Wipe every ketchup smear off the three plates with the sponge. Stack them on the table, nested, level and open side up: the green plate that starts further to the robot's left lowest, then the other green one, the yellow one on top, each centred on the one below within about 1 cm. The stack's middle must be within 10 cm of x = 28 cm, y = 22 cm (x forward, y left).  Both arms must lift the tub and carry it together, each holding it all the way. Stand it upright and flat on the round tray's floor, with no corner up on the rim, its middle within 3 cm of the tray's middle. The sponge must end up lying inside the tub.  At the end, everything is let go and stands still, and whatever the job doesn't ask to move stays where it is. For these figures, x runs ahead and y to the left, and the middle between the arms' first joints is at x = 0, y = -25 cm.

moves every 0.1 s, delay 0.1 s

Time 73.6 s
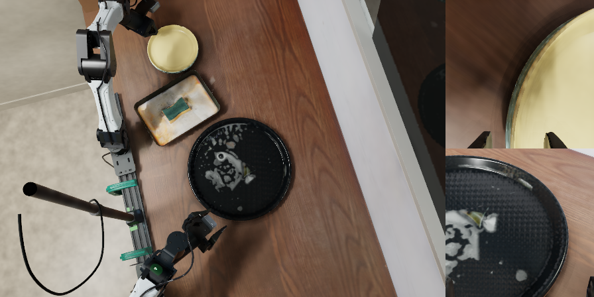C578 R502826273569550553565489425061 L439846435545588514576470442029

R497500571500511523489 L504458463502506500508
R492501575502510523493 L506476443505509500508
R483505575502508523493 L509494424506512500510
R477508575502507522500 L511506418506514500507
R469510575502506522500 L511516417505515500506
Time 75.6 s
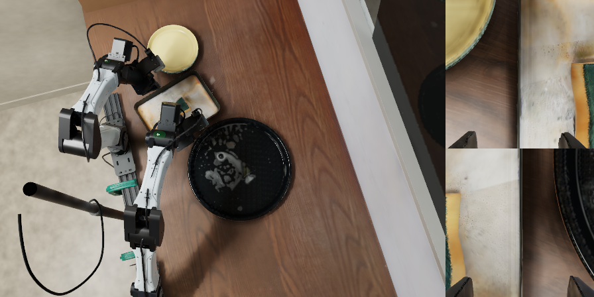C578 R473842342521592534554518418047 L444841380549586516555484418045

hold
hold
hold
hold
R505510510 L507509498499501499500
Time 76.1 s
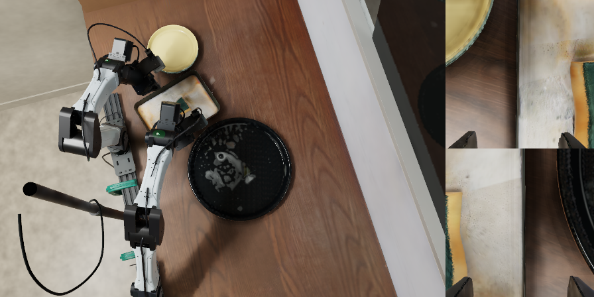C578 R473842342521592534553518417047 L444841380549586515555483418045

R510521520501501500500 L513518497498501500500
R508548509497501501500 L513533491495501501500
R504568494493500501500 L510542488493500502500
R502560487493500501500 L503542489494498502500
R501551484493500501500 L498537493496497502500
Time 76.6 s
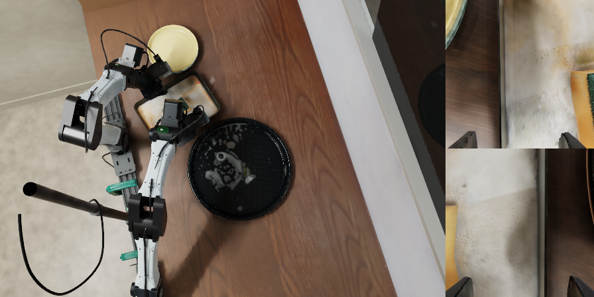C578 R474858347521592533553517417047 L450854378550586511552480417045

R503519494499500500500 L495526497498497502500
R504494503503500499500 L495520498498498503500
R505490503503500499500 L498505507502499501500
R505491502 L501493515506499500500
R505491502 L501491515506499500500
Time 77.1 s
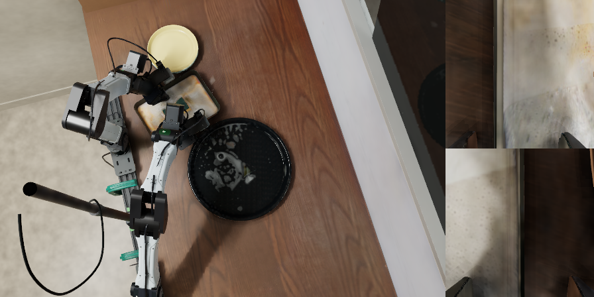C578 R473862346520593532553517417047 L450861378550586511553479418045

R504491502 L500491513505499501500
R504491502 L500492512505499501500
R504491502 L500491512505499501500
R504492500 L500491512505499501500
R504492500 L500492512505499501500
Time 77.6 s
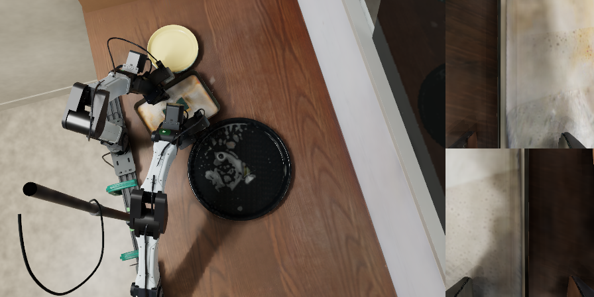C578 R474862347520592533553517417047 L450861378550586511554479418045

R503492499 L500493510504500501500
R502493499 L499496507
R501495499 L499497504
R500499498 L499499501
R500503497
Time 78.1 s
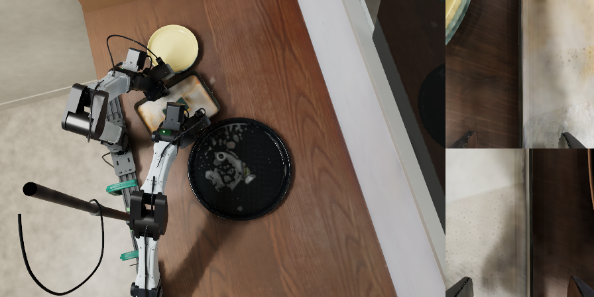C578 R474859348521591535553519418047 L450859381550585515554483418045

R500504497
R500503498
R500502499
R500502499
R500502499
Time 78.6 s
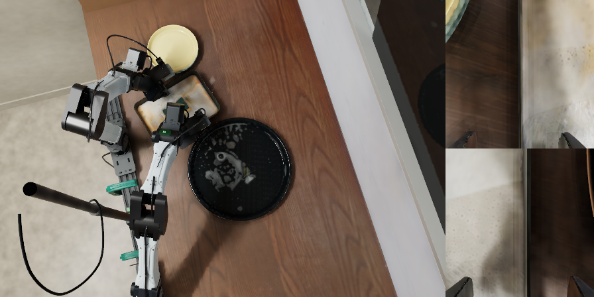C578 R474860347521592534554519418047 L450859381549586515554483417045

hold
hold
hold
R501502494499501500481 L500500502500499499483
R502503489498501500481 L500499504500499499483
R502500495499500500472 L501500501500500499473
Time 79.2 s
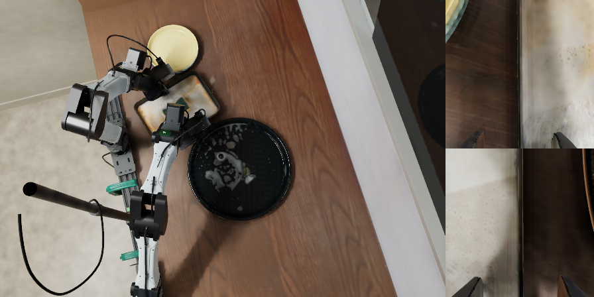C578 R474861346521592533553517417033 L450859381549586515554483417033

R502495505502500500481 L500501499499500500481
R501493508503500500482 L500502498499500500481
R502494506502500499490 L499502498499500500489
R504495503 L498502501
R505494503 L498503501
